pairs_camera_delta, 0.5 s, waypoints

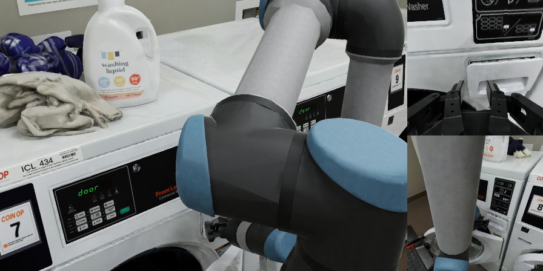R 33 228 1155, -46 2 89, 86 -22 46, 34. Camera 797, 0 -89 -46

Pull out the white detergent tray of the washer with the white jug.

position x=-18 y=+22 z=+31 rotation rx=+0.7 ry=+0.7 rz=-0.4
